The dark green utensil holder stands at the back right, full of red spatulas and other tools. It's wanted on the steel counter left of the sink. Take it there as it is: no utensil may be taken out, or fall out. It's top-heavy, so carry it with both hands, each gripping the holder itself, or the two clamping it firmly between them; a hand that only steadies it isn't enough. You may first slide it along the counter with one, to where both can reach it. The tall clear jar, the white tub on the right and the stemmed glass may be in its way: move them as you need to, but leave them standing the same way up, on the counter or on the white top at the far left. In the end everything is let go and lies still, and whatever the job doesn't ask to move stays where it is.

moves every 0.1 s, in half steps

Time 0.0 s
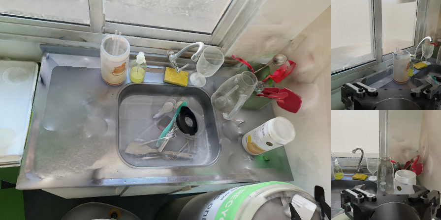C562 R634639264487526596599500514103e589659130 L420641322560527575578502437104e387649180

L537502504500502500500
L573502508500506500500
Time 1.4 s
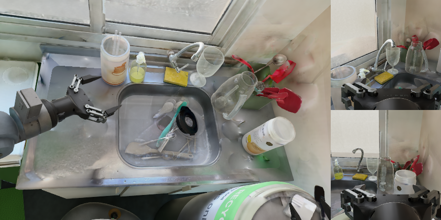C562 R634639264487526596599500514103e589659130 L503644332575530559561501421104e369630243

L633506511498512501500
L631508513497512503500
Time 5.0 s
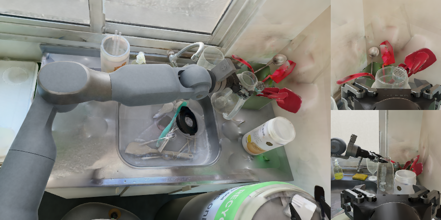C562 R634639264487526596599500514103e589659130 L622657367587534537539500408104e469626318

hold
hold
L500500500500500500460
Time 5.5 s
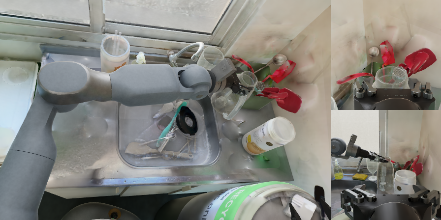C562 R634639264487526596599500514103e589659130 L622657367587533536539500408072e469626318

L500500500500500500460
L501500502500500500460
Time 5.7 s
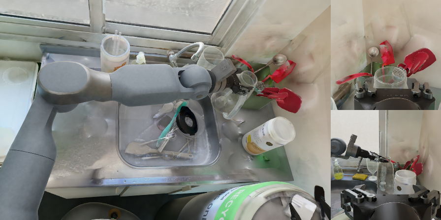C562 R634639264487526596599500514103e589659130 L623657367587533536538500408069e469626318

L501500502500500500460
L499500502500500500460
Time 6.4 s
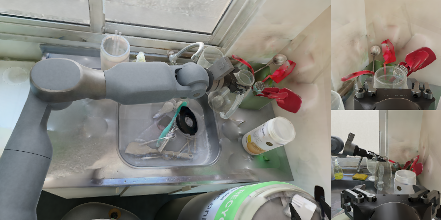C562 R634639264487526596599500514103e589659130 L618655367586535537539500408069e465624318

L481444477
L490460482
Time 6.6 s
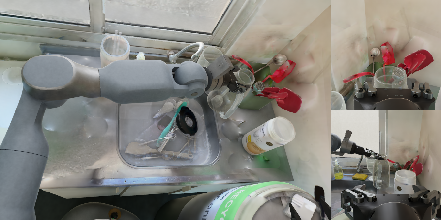C562 R634639264487526596599500514103e589659130 L616652365586535537539500408069e462623319

L501474489
L505482494
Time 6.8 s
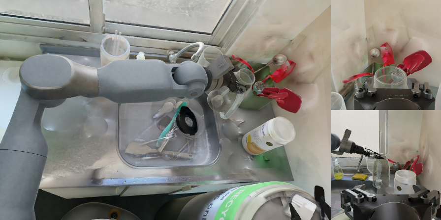C562 R634639264487526596599500514103e589659130 L616651364586535536539500408069e462622319

L503482497
L503484497
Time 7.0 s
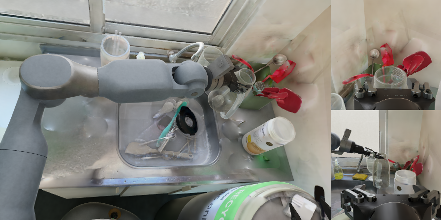C562 R634639264487526596599500514103e589659130 L616650364587534536539500408069e462622319

L501488498
L500494500
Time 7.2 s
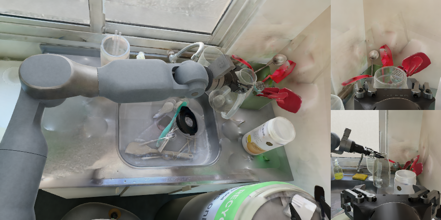C562 R634639264487526596599500514103e589659130 L616650364587534536538500408069e462622319

hold
hold
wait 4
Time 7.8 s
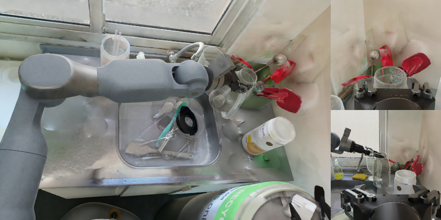C562 R634639264487526596599500514103e589659130 L616649364587534536538500408069e462622319

R500500500500500500460 L491500497
R500500500500500500460 L481500491
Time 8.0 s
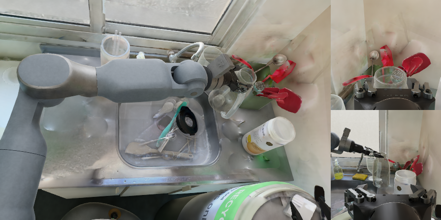C562 R634639264487526596599500514095e589659130 L616649364587534536538500408069e461622319

R500500500500500500460e494458481 L461498480
R500500500500500500461e491444476 L449498469500498500490
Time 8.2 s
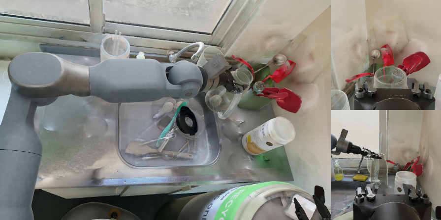C562 R633638264487525596599500514057e589655128 L610649363586534537540500408069e455622319

R501506498498500501473 L421496452
R500500500500500500485 L401496433
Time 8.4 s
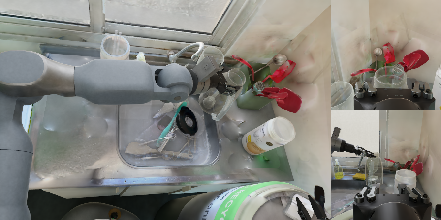C562 R633639264487526596599500514038e588653127 L601648359586534539541500409069e446622318

Re492446481 L392494430500500500490
Re491434478 L398494430
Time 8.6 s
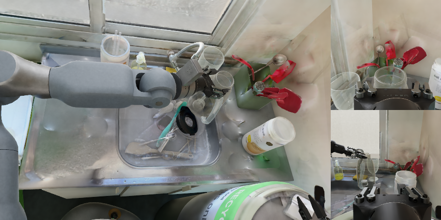C562 R633638264487525596599500514037e588651126 L592648356585534540542500409069e437622317

R502504499 L395496433501500502490
L384498447501496502490
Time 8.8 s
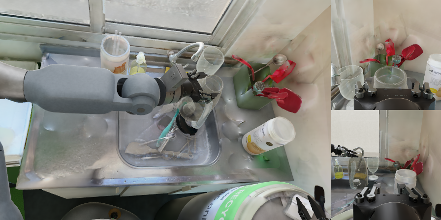C562 R633639264487526596599500514037e588647125 L577647349585534541544500410069e423621313

Re494456487 L377500459500494500490
Re494448485 L375504466500494500490
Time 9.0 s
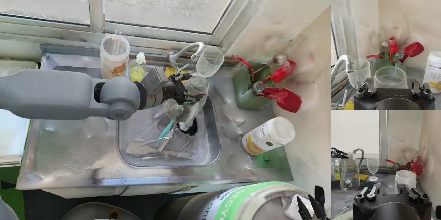C562 R633639264487526596599500514037e588644125 L564647347584533544546500411069e411622307

R502504522496500499500 L379504473501494502490
R503502547 L386504475501494502490
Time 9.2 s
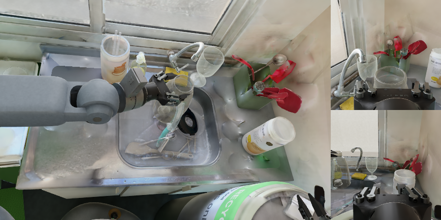C562 R634639266488527595599499513037e590642125 L551646345582534546549500413069e399623299

R498504578494500500500 L384504476500492500490
R497506595490500501500e584442536 L376506476501492502490
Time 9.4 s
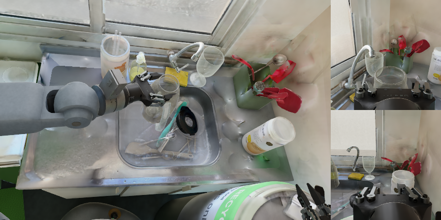C562 R635639275489530595599500512037e597639128 L539646344581533549552500415069e389624289

R490504601489496499500e590432544 L379506477501492502490
R495510595489498499500 L386506480499492502490
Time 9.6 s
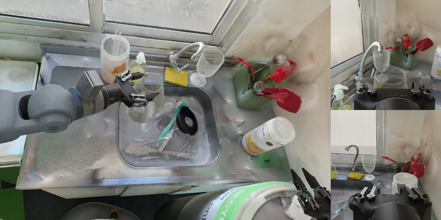C562 R635640285488534593599499513037e607634134 L526646342579533552555500416069e380625276

R499510596492500500500 L384508480499492502490
R498510601492500500500 L376504482500492500490
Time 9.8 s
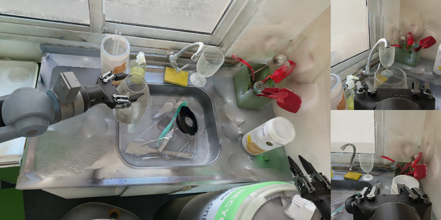C562 R635640295489537592599499512037e616632141 L513647340577534554557500418069e373627262

R500510598490500501500e578454579 L371504488500490500490
R501508594490498501500e570454581 L372506492501490502490
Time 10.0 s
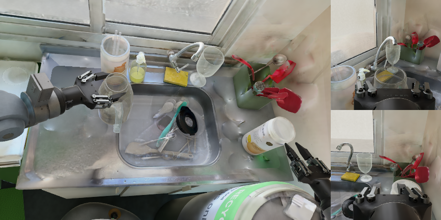C562 R635640305489540591599499513037e624628149 L500647339576533556560500420069e369629246

R503514595490500501500 L378506496501490502490
R503514601490500503500 L381506500498490501490
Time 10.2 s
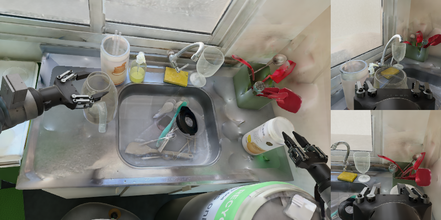C562 R635641314489544589599498513037e630626159 L488647339574534559562500422069e368631231

R500512600492500502500 L376504503498488501490
R504512597492502502500 L367504508500488500490
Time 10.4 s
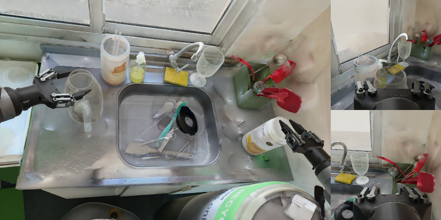C562 R636642324490546588599498513037e636626169 L475647339572534561565500424069e369633220

R504516599490502503500 L371506509500488500490
R502514604490500503500 L374508510498488501490e517482422
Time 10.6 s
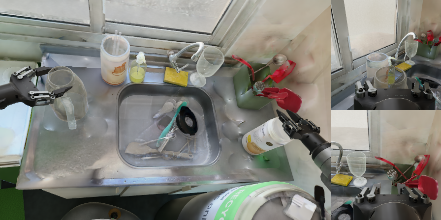C562 R635642334490549586599498513037e640626180 L463647339570533564567501426069e370633210

R503516601488502501500 L373508506498488499490e518474432
R507522594484504501500 L362510507496486501490
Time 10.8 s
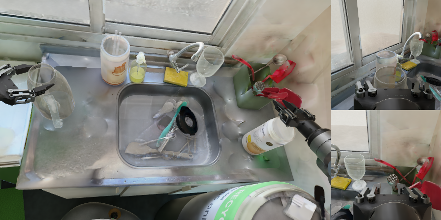C562 R635644343489552585599499513037e642622190 L450647339567533566570501429069e372631204

R508522604470508498500e492348629 L365510509496488501490
R509520614462510497500e462298661 L373506508498488501490
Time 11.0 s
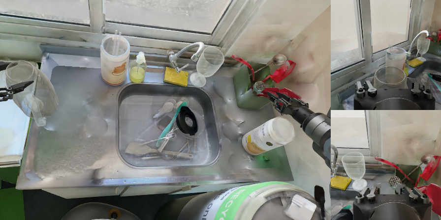C562 R633646350488557581599501513037e642615198 L440647340565534568572501430069e374630200

R524518610458512494500e424286675 L369508508498488499490
R533514605462514490500e385312684 L362508505498488499490
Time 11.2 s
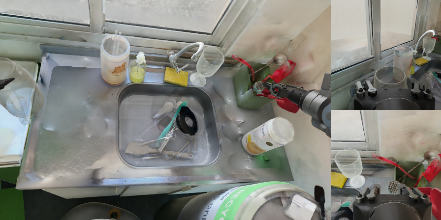C562 R633648362492572569599501510037e633589220 L425647340563534570574500433069e375630197

R529536590469512493500 L361516508498486501490
R522564581472510496500 L362524505498484501490
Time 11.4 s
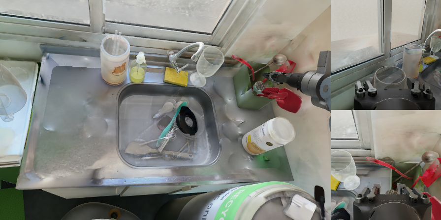C562 R634650371496579561600500507037e621578236 L411648341559533573577501437069e375630196

R515576558477508500500e401482638 L403554504498490499490
R513570538483506499500e423502606 L438576502498494499490
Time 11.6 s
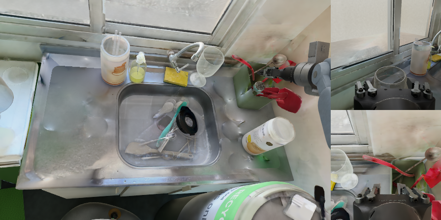C562 R635655376497584555600500505037e611575249 L402653341557533575579501439069e375630195

R514546521493504498500 L479580498
R503532512 L494566500
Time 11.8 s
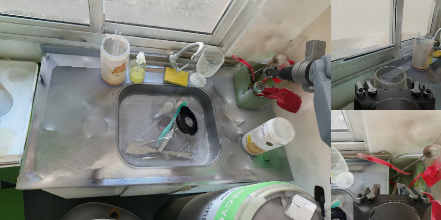C562 R636658377499585553600499504037e608575253 L400661341557534575580501440069e375630196

R497522509 L502552499
R494522508e473498522 L502542499
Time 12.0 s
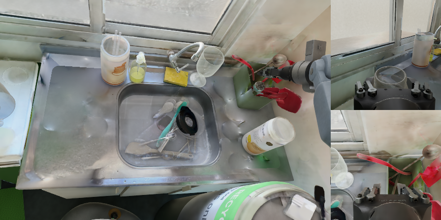C562 R636658377499585553600499503037e607575253 L400665341557534575580501440069e375630196

R494522508e466494527 L500530500
R497520505 L502528499
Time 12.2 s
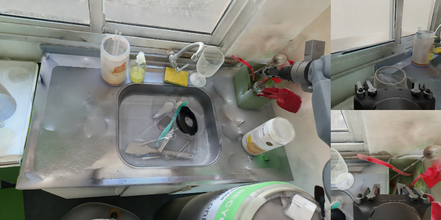C562 R636658377499585553600499504037e604574255 L400667341557534575580501440069e375631196

R499518502 L501518502
R499510502 L502510499
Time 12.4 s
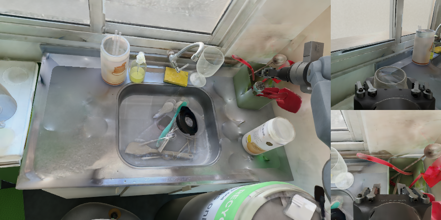C562 R636660377499585553600499504037e604574255 L400669341557534575580501440069e375631196

R497504503 L502504499
R497502503 L502504499
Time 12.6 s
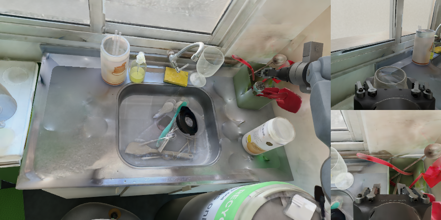C562 R636660378499585553600499504037e604574256 L400669341557534575580501440069e375631197

L502504499
L502504499
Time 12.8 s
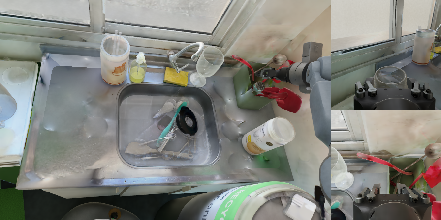C562 R636660378498585553600499504037e603574256 L400669341557534575580501440069e375631197

L502504499
L502504499
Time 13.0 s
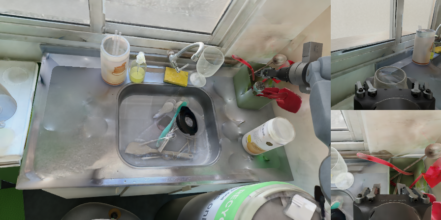C562 R636660378498585553600500504037e603574256 L400669341557534575580501440069e375631197

hold
hold
hold
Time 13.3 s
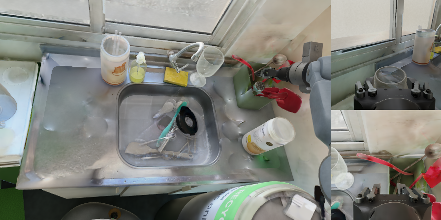C562 R636660378498585553600500504037e603574256 L400669341557534575580500440069e375631197

L502502499500500500536
L500502500500500500536
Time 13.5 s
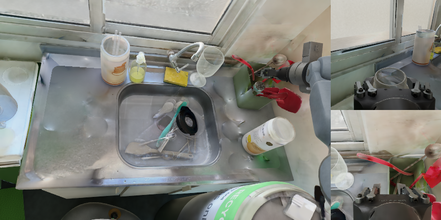C562 R636660378498585553600500504037e603574256 L400669341557534575580500440081e375631197

L500502500500500500531
L498504499498500501513
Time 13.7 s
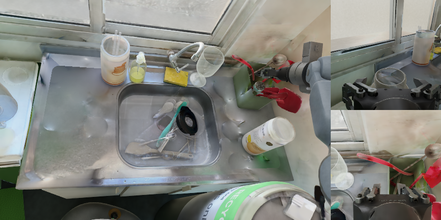C562 R636660378498585553600500504037e603574256 L400669341557533575580500440102e375631197

hold
hold
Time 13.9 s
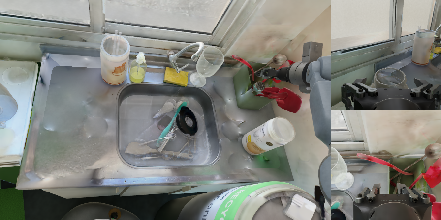C562 R636660378498585553600500504037e603575256 L400669341557534575580500440103e375631197

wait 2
R501518512 L500472500
R505536525 L500442500
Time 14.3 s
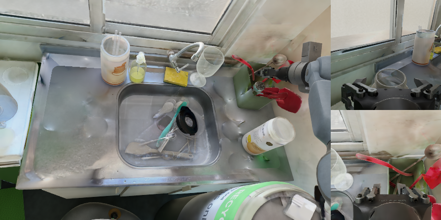C562 R636662379499585553600499504037e603576258 L400666341557535575580500440103e375630196

R504556536 L535420500502506501500
R504560543500498500500e487554554 L570418498499510502500
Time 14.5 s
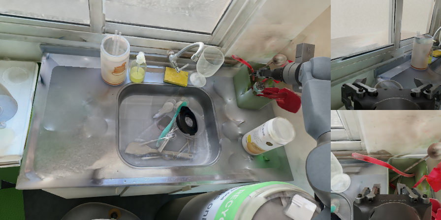C562 R636668383498585553600500504037e603581262 L403658341558535574579500439103e375629196

R500564544e485560555 L606444498497516503500
R506566542 L623474499497518505500
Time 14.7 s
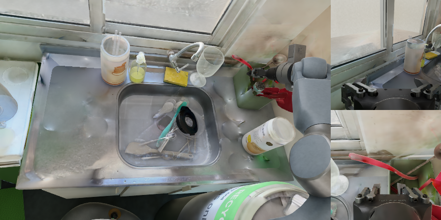C562 R636673387498585553600500505037e601586267 L411653341560536571577500436103e375629197

R504556534 L635492498495518504500
R500544529 L641488496497520503500
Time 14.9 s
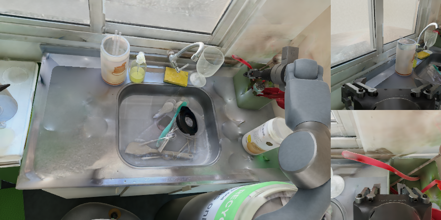C562 R637681391498585553600500505037e601593271 L427652342564539566572500430103e373628202

R499528523 L638490495497520505500
R499522519 L630490495495518506500
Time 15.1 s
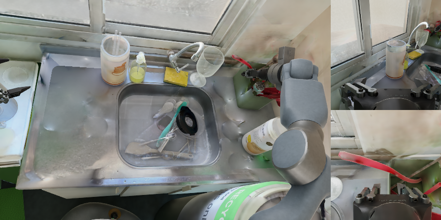C562 R636683393498585553600499505037e601596273 L440651342567541561567500426103e371628207

R501510510 L630490495495520506500
R501504502 L632488494497520505500
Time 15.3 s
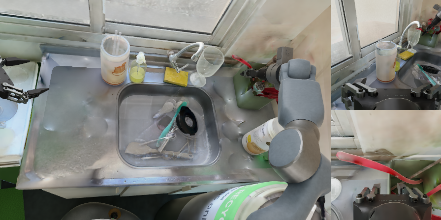C562 R636685394498585553600499505037e601598274 L453650342570543556562500422103e369628215

L607490494497516503500e488486566
L579492493499512502500e494486552
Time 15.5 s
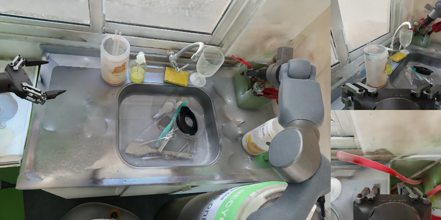C562 R636685394498585553600499505037e600598274 L463649341573544552558500419103e368627221

Re491500505 L537500497
Re491500505 L515500495
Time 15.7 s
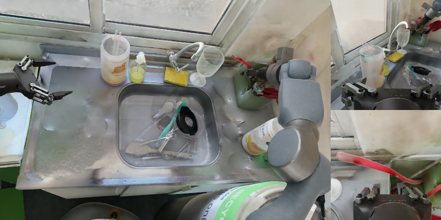C562 R636685394498585553600500504037e600598274 L466649341573545551557501418103e368627224

hold
hold
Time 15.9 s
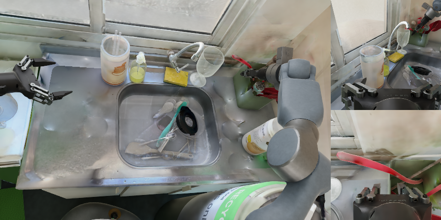C562 R636685394498585553600499505037e600598274 L466649341573545551557500418103e368627224

hold
hold
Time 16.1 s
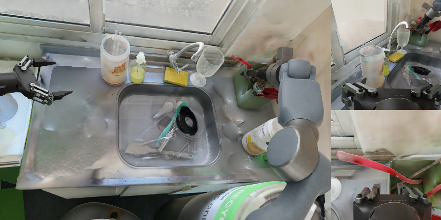C562 R636685394498585553600499505037e600598274 L466649341573545551557500418103e368627224

hold
hold
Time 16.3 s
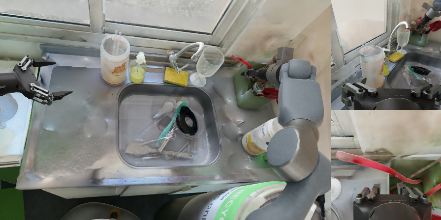C562 R637685393498585553600499504037e600598274 L466649341573545551557500418103e368627224

hold
hold
